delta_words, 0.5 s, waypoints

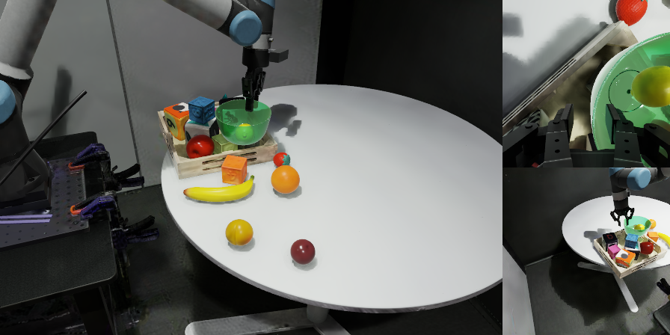R 3 570 1109, -8 97 -21, -34 -23 -91, 32. Camera 699, 0 58 81, 100 0 0

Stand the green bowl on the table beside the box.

R down 7 near 3 tipaway 0 close 1
